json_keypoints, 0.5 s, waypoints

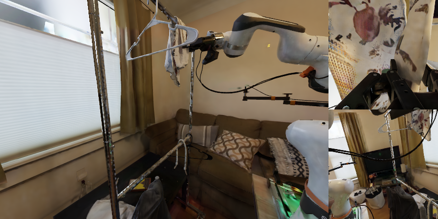R 563 -77 1045, 74 65 -18, -66 75 0, 37. Camera 265 509 801, 59 -79 -18, -80 -59 0
{"arm": {"points": [473.6, -154.4, 1065.7, 581.4, -98.3, 1044.7, 543.7, -55.1, 1044.5]}}

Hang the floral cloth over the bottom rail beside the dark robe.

{"arm": {"points": [476.2, -154.6, 1069.3, 572.2, -84.9, 1048.2, 559.0, -69.7, 1048.2]}}
